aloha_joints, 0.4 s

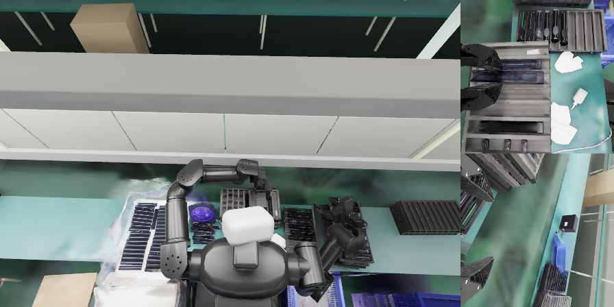R joints 4 -9 -46 -130 31 47 93, 374 -439 240, 74 33 -59, 41 -91 1, 92. L joints -100 11 -105 -91 5 -11 -64, 370 -132 241, -6 -21 -98, 1 98 -21, 20. Camera -89 41 1417, 54 2 -84, 3 -100 0
[-1.744, 0.195, -1.840, -1.589, 0.080, -0.198, -1.119, 0.22, 0.078, -0.149, -0.808, -2.263, 0.535, 0.816, 1.630, 1.00]

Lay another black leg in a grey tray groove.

[-1.713, 0.193, -1.834, -1.579, 0.051, -0.197, -1.124, 0.08, 0.078, -0.149, -0.808, -2.263, 0.535, 0.816, 1.630, 1.00]
